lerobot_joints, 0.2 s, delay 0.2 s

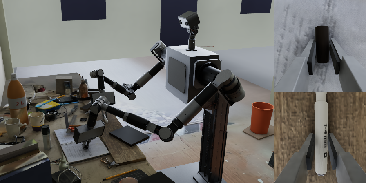R joints 136 -78 -102 -85 45 121 -63, 554 -219 32, 1 36 -93, 100 0 1, 15. L joints -140 -90 136 -68 -47 81 28, 737 96 28, 14 -42 -90, -95 -31 0, 16. Torso joints 550. Base. Camera 934 1501 849, -31 -89 -34, -94 33 0
{"right_j1.pos": 136.2, "right_j2.pos": -78.4, "right_j3.pos": -101.5, "right_j4.pos": -85.2, "right_j5.pos": 44.7, "right_j6.pos": 120.8, "right_j7.pos": -63.5, "right_grip.pos": 19, "left_j1.pos": -139.6, "left_j2.pos": -89.7, "left_j3.pos": 136.3, "left_j4.pos": -67.6, "left_j5.pos": -47.1, "left_j6.pos": 80.5, "left_j7.pos": 28.4, "left_grip.pos": 20, "t1.pos": 550.5, "forward.pos": 0.0, "left.pos": 0.0, "turn_left.pos": 0.0}

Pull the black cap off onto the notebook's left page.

{"right_j1.pos": 136.2, "right_j2.pos": -78.4, "right_j3.pos": -101.6, "right_j4.pos": -85.3, "right_j5.pos": 44.6, "right_j6.pos": 120.8, "right_j7.pos": -63.5, "right_grip.pos": 44, "left_j1.pos": -139.7, "left_j2.pos": -89.8, "left_j3.pos": 136.3, "left_j4.pos": -67.4, "left_j5.pos": -47.2, "left_j6.pos": 80.6, "left_j7.pos": 28.4, "left_grip.pos": 44, "t1.pos": 550.5, "forward.pos": 0.0, "left.pos": 0.0, "turn_left.pos": 0.0}
